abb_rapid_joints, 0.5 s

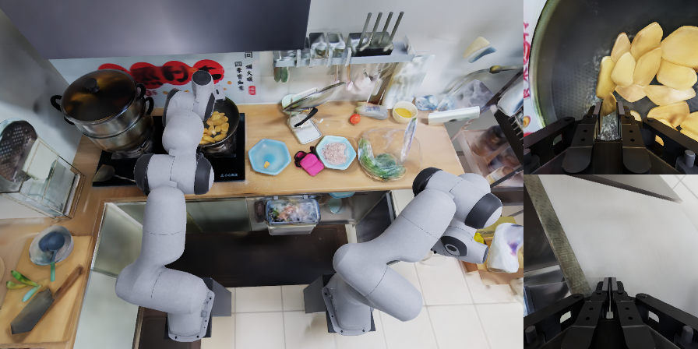R joints -41 57 -27 -116 73 110 -129, 248 -651 231, 46 54 -70, -49 -51 -71, 2. L joints -13 50 12 -73 3 140 22, 823 268 496, 32 16 -93, -91 -22 -35, 16. Camera -85 6 1531, 47 0 -88, -3 -100 -2
T_ROB_R: MoveAbsJ [-41.4,57.4,-27.4,-115.5,73.2,110.0,-128.7], vmax, fine, tool0;
T_ROB_R: g_MoveTo 1.6;
T_ROB_L: MoveAbsJ [-13.2,49.6,12.2,-73.3,3.1,139.9,21.8], vmax, fine, tool0;
T_ROB_L: g_MoveTo 15.6;

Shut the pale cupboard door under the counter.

T_ROB_R: MoveAbsJ [-37.0,50.0,-21.9,-133.0,90.5,118.3,-135.7], vmax, fine, tool0;
T_ROB_R: g_MoveTo 0.0;
T_ROB_L: MoveAbsJ [-22.6,37.5,9.4,-81.5,0.9,125.3,13.6], vmax, fine, tool0;
T_ROB_L: g_MoveTo 0.0;
